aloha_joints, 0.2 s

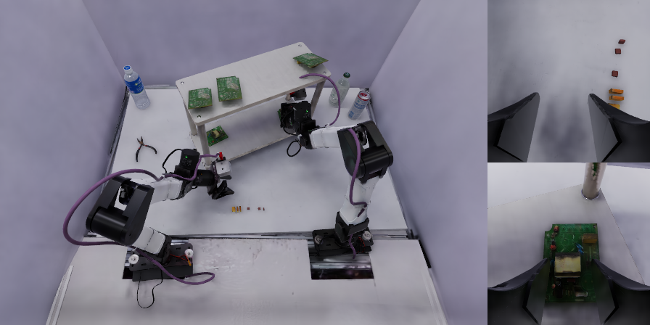R joints 15 109 55 30 12 5, 494 -201 92, 92 4 -39, 5 -100 0, 45. L joints -28 85 27 16 51 33, 219 62 66, 8 -90 -42, -100 -9 2, 53. Camera -204 70 941, 50 -7 -86, -10 -99 1
[-0.483, 1.479, 0.478, 0.274, 0.888, 0.580, 0.60, 0.270, 1.898, 0.964, 0.520, 0.201, 0.088, 0.52]

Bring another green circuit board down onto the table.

[-0.485, 1.480, 0.483, 0.272, 0.884, 0.585, 0.61, 0.270, 1.897, 0.962, 0.535, 0.192, 0.083, 0.52]
